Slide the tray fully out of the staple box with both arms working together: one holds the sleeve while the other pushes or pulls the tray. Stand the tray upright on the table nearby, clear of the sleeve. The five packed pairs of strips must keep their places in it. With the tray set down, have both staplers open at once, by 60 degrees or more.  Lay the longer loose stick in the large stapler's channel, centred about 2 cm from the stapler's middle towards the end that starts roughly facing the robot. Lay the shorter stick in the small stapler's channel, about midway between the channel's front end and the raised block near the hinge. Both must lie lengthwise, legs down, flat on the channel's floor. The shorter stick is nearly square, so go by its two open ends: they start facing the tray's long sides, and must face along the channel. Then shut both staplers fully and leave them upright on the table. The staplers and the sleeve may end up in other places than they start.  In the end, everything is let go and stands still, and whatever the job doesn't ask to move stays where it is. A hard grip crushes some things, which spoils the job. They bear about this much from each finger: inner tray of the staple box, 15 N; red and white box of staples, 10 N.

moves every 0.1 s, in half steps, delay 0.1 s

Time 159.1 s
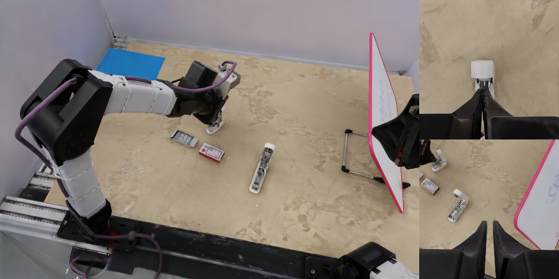C556 R570585317485542589599499517007 L506662381548571551572501430000

hold
L498484498502500498500
L497468496505500495500
L490484488502500498500
L482508479496498503500
L479522477495498505500
L479524477493498505500
L486512488
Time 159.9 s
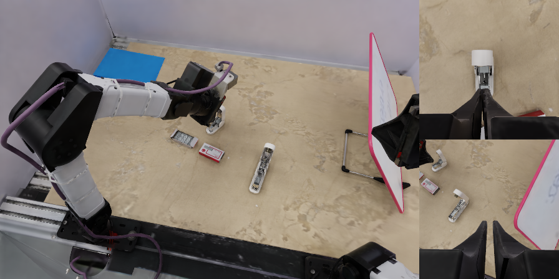C556 R570585317485542589599499517007 L504660378548571551572501431000

L493500495
L498496498
hold
L498502498
L498502498
L498502498
L498502498
L498502498
hold
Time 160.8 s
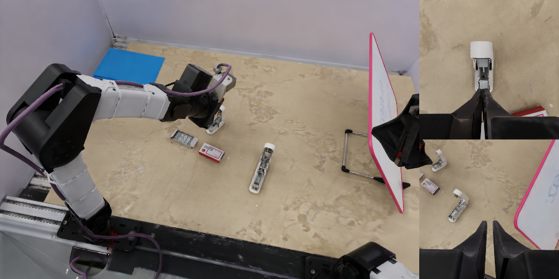C556 R570585317485542589599499517007 L503661377548571551572501431000

hold
hold
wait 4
L501500504502502500500
L500502508502502500509
L498504511502502500509
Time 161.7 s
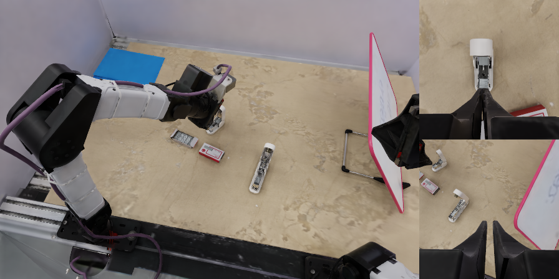C556 R570585317485542589599499517007 L503661377548572550572501431000

L495506517502500500514
L495508519502500500508
L498514521504502499511
L502518520504502499506
L504522520
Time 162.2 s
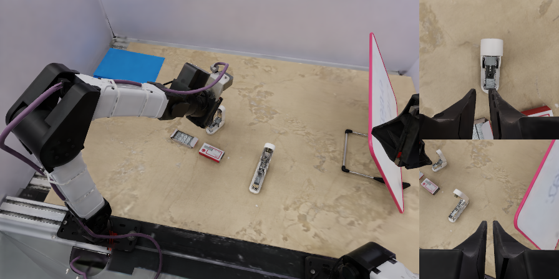C556 R570585317485542589599499517007 L501661379547572552574501433018

L505530515
L504532511
L503530507
L503528506500506502500
L503528506500506502500
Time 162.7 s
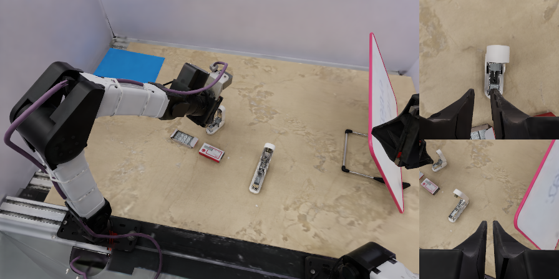C556 R570585317485542589599499517007 L501662381547571553574501433020

L503534504498506502500
L503538504498506502500
L502538502498506502500
L502538500498506502500
L502536498498506502500
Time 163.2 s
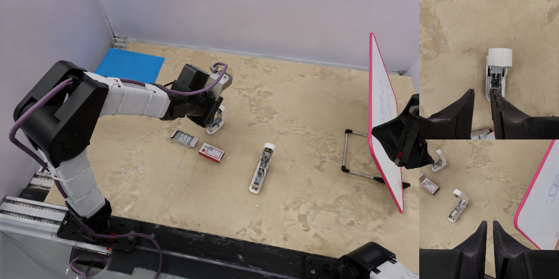C556 R570585317485542589599499517007 L501664382547571553575501433020

L502536498498506502500
L502532498498506502500
L502530498498506502500
L502528498498506502500
L502528498498506502500
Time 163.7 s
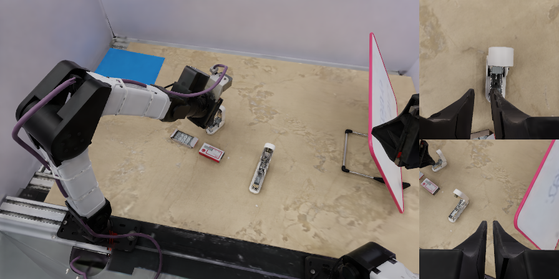C556 R570585317485542589599499517007 L501665382547571553575501433020

L502528498498506502500
L499526496496506503500
L500514498
hold
hold
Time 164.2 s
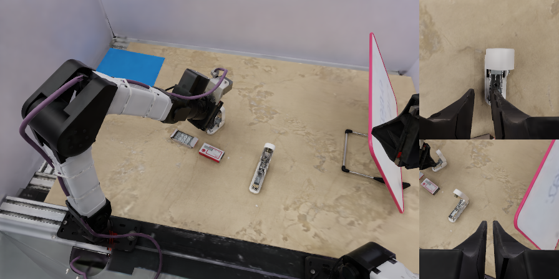C556 R570585317485542589599499517007 L502668382548571552573501431020

L500504498
L500504498
L500504498
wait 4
L505496505500498500500
L510488510502498500500
L513484516
L515480517504498497500
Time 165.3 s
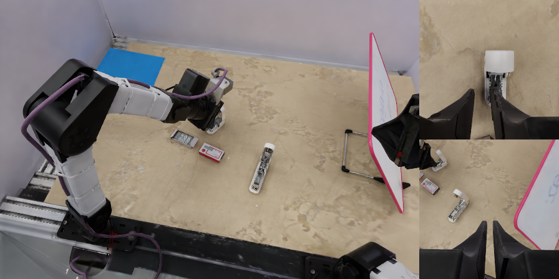C556 R570585317485542589599499517007 L502668382548571551572501431020

L506492509502498500500
L499506496498498502500
L497506496
L500504498
L498504500
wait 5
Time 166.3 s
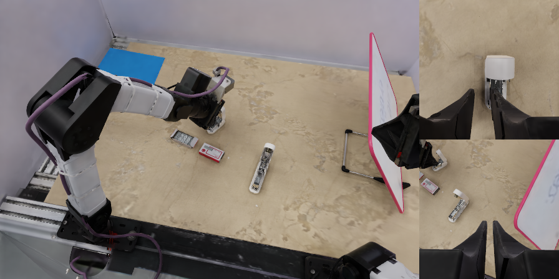C556 R570585317485542589599499517007 L503668383548571551572501431020

L501502504
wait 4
L500496498500498500500
L500492500
L500484500504500497500
L502476502506500497500
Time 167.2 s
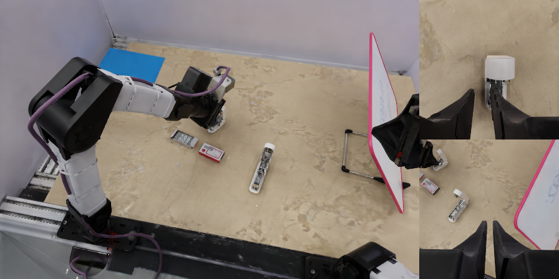C556 R570585317485542589599499517007 L503668384548571551573501431020

L503468504507500495500
L503460504509500494500
L505452505511500492500
L505444505512500490500
L505446507511500492500
L505448507511500492500
L507450507510500490500
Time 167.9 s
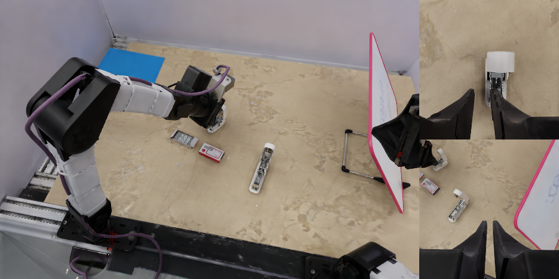C556 R570585317485542589599499517007 L503667383547571551573501432020

L510450508512500490500
L510448510512500490500
L510448510512500490500
L510452510512500490500
L509468506509500492500
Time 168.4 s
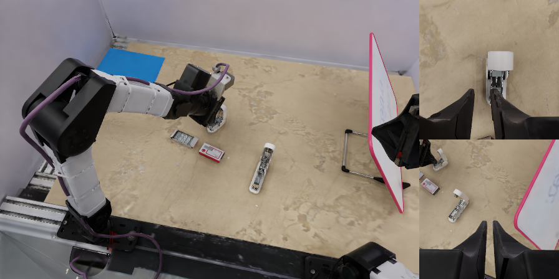C556 R570585317485542589599499517007 L503664384548570553573502432020

L507488503505500495500
L505502503
L502504502
L500506500
L498508498
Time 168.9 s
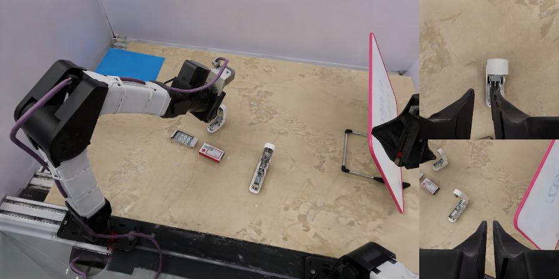C556 R570585317485542589599499517007 L504660385550566556573502432020

L498510498
L498508498
L498506500
L498506498
L498506498
L498506498
L500506500
L500506500
L500504500
L500504500
L500504500
L500504500
L497506494496500503500
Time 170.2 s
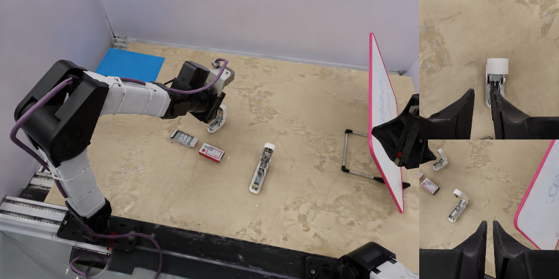C556 R570585317485542589599499517007 L504660384550566556573502432020

L494508491493500505500
L495506483491500508500
L493508475488500510500
L499500474489500508507
L505492475491502506507
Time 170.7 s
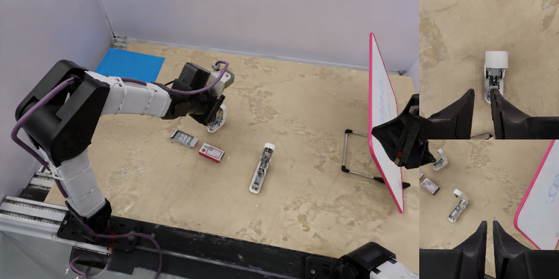C556 R570585317485542589599499517007 L503663382549569553573501432020

L509482484496502503506
L513474492
L512472500
L511470504
L507470507
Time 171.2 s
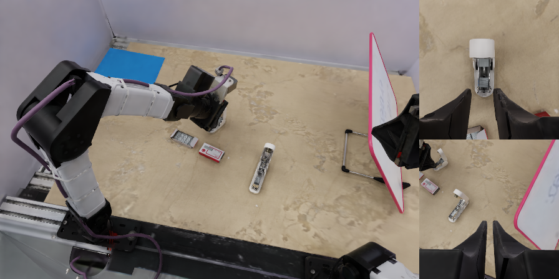C556 R570585317485542589599499517007 L504664379547573550572501431027

L505472505
L507472505
L505474505
L505480503
L502484500
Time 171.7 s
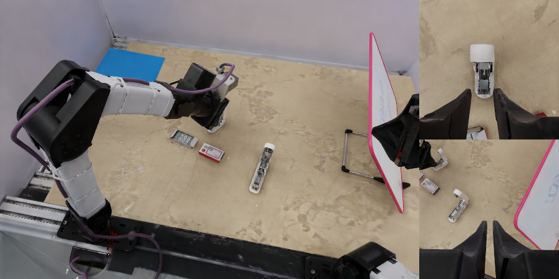C556 R570585317485542589599499517007 L504662379547573550572501431027

L500488500
L500492502
L500496502
hold
hold
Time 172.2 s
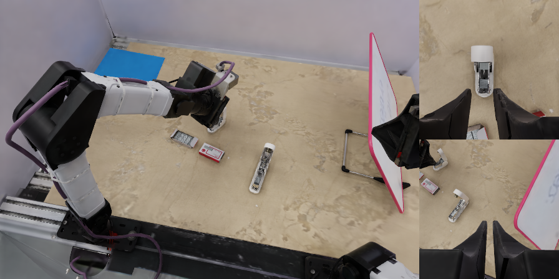C556 R570585317485542589599499517007 L505660379548572551572501431027

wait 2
L501502504
L499506506
L500508508
L496512511500502500495
L496516513502502500495
L495522515502502500494
L495526517
L496534513
L497542507
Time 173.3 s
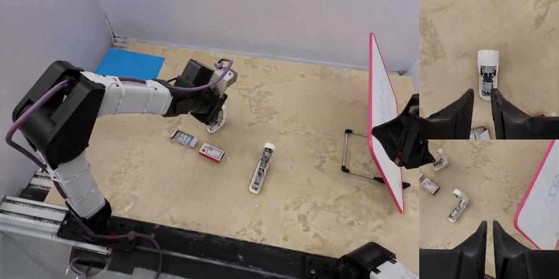C556 R570585317485542589599499517007 L504660381548570553573501432021

L496544503496504503500
L496542499496504503500
L493542497496504503500
L495540497496504503500
L495546495495504505500
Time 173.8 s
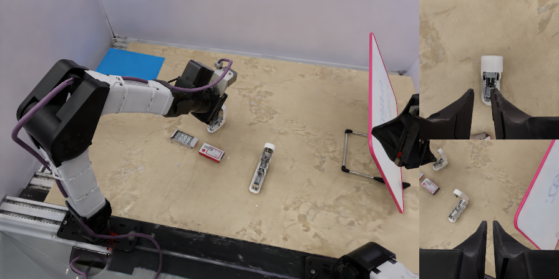C556 R570585317485542589599499517007 L505661383548569554574501432021

L493550493495504505500
L493552493495504505500
L493552493495504505500
L490550492495504505500
L490552488493504505500
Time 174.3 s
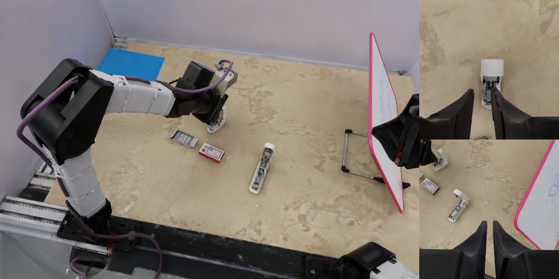C556 R570585317485542589599499517007 L505662383548569554574501432021

L488548488495504505500
L490544488495504505500
L490544490495504505500
L490542490495504505500
L490542490495504505500
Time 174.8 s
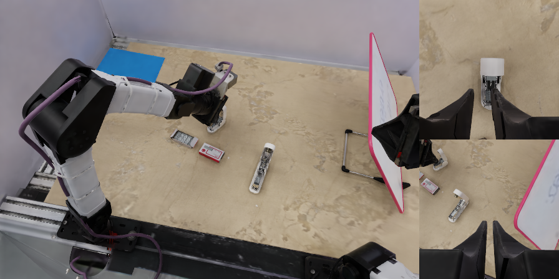C556 R570585317485542589599499517007 L505663383548569554574501432021

L490540490495504505500
L490538490495504505500
L493522493496504503500
L498506498
L498504498
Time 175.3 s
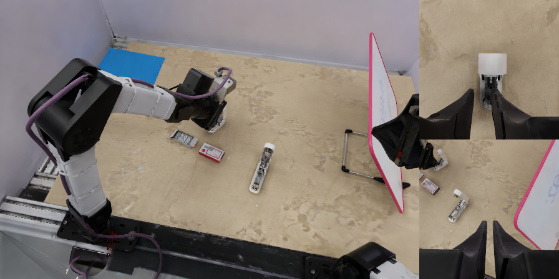C556 R570585317485542589599499517007 L504668382548571552573501431021

L497506496
L497506496
L495506497
L495506497
L495506497
L495506497
L497506496
L497504496
L497504496
L497504496
L497504496
L497504496
L497504496
L497504496
L497504496
L498504498
L498504498
L498504498
L498504500
L498502502
L499502504
L501502506
L501502508
L501502508
L502502510
L501502508
L503502507
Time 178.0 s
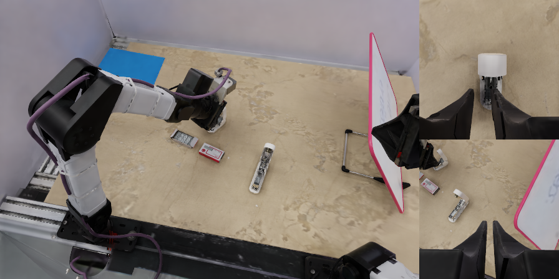C556 R570585317485542589599499517007 L504668382548571551572501431021

L501502508
L501502508
L501502508
L501502508
L501502506
L501502506
L504498509
L504496511502500500500
L507494513
L507492515504500497500
L507492515
L507492515
L509492515
L507492515
L507492515
L507492515
L507492515
L507492515
L512486518506500497500
L514478522505500495500
L517476523507500495500
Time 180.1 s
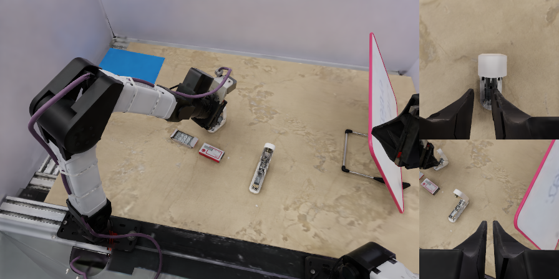C556 R570585317485542589599499517007 L504668383549571551572501431021

L517474523507500495500
L515474524507500495500
L517472523507500495500
L517472523507500495500
L514474522507500495500
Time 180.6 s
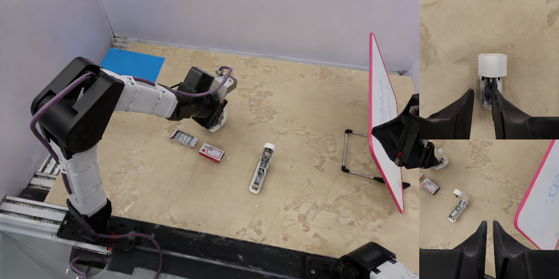C556 R570585317485542589599499517007 L505668383548571551572501431021

L512478518507500495500
L509482515505500495500
L506488511
L506492509504500497500
L503496506
L501498504502500500500
hold
hold
L501498504
L501498504
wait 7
L503486504504500497500
L503474504506500497500
L503468504505500495500
L503462506507500495500
L505460505507500493500
L505458505507500493500
L503464504507500495494
L503472504505500495494
L501478504504500497495
L503482504
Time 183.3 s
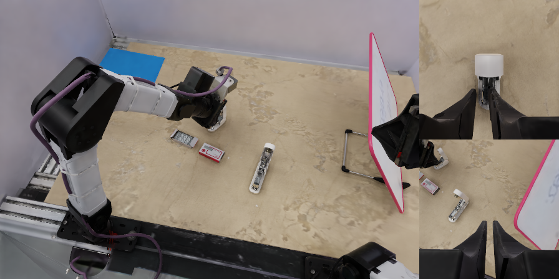C556 R570585317485542589599499517007 L505668383548571551572501430015

L503482504
L503482504
L503482504
L503482504
L502482502
L503482504
L502484502
L503486504
L503486504
L503488504
L503488504
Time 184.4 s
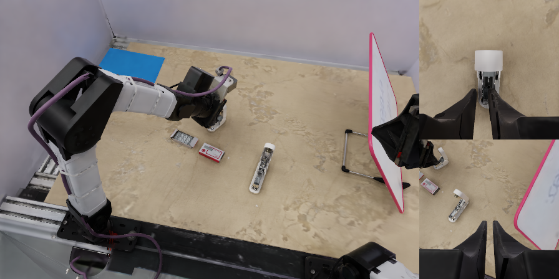C556 R570585317485542589599499517007 L505667383549571551572501430015

L503490504
L503492504
L503494504
L502498502
hold
L502496502
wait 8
L499498504
L497498507
L497498507
L499498504
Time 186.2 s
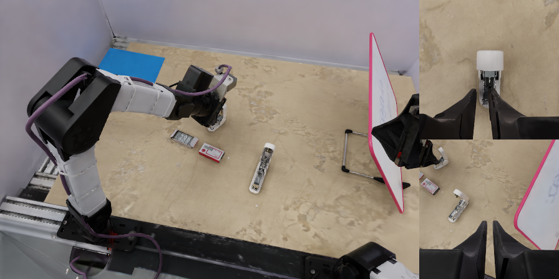C556 R570585317485542589599499517007 L504666384549570552572501431015

L501498504
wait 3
L503500504
L503502504
L502506502
L502512500
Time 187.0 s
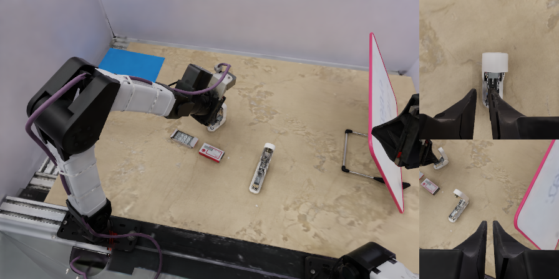C556 R570585317485542589599499517007 L504666385549570552572502431015

L504516499
L504516497
L502518498
L502518498
L504518497
L504518497
L502518498
L502518498
L501520494
L499522492
L497518493
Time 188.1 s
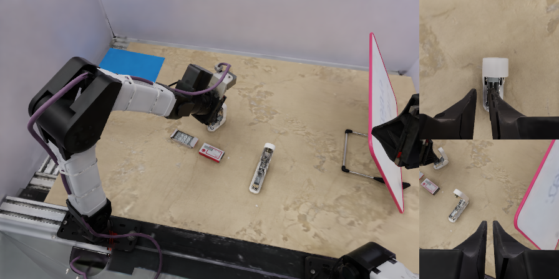C556 R570585317485542589599499517007 L505666385550569553572502431015

L497512493
L497506494
L497504494
L497504494
L497504494
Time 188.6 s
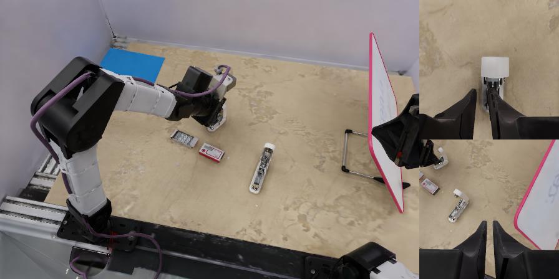C556 R570585317485542589599499517007 L505667385549569553572501431014

L497504494
L497504496
L497502496
L497502496
L497502496
L497502496
L497502496
L497502496
L497502496
L497502496
L497502496
hold
L498502498
hold
L500502500
L502502502
L505500503
L505500505
L505500507
L506500509
L505500507
L506498509
L506500509
L506500509
L506500509
L505498507
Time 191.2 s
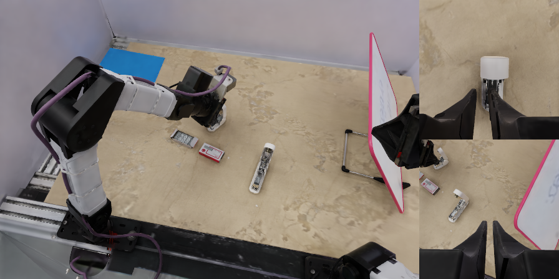C556 R570585317485542589599499517007 L504668385549570552572501430014

L505498507
L503498506
L503498506
L501498504
L503498504
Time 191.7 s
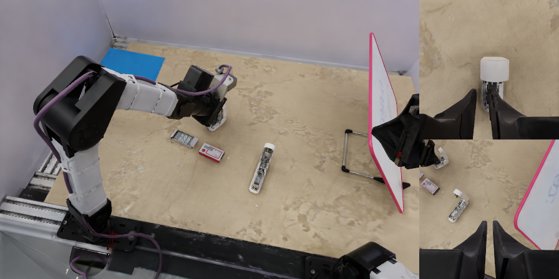C556 R570585317485542589599499517007 L505668385549570552572501430014

L503498504
hold
L501498504
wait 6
R488502510498502509500
R474506523493502518500
R446522551483504530500
R421536578474502537500
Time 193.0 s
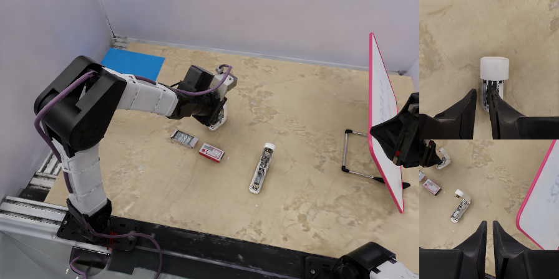C556 R569586318484543589599503516007 L505668386549570552572501430014

R398540607468504547500
R382538622465502553500
R382546628464504556500
R386546627466504557500
R399544623472504554500
